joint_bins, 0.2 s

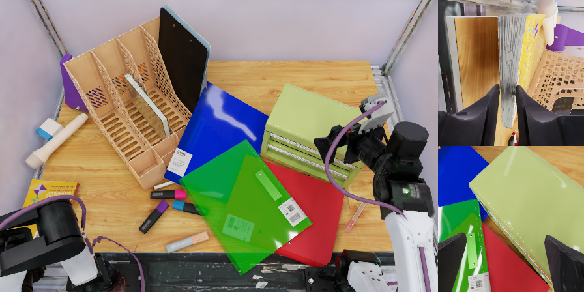R joints -6 46 48 -22 -30 -4, 284 -253 269, 86 42 -31, 40 -91 -12, 91. L joints 119 81 25 -35 64 9, 70 494 63, 79 44 -44, 45 8 89, 19. Camera -167 7 972, 51 1 -86, 2 -100 -1

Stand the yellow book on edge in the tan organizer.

128 128 128 128 128 128 255 121 107 131 125 118 111 0
